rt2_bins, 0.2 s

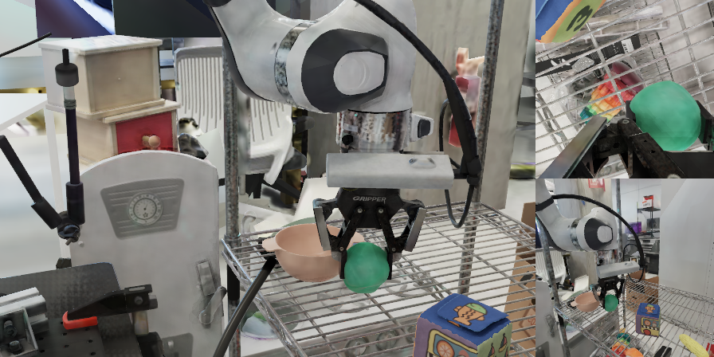R 633 110 74, 0 -1 -100, -93 36 0, 54. Camera 278 -529 450, 31 89 -33, 94 -33 0

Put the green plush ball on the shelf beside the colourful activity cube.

0 128 128 119 128 128 128 214
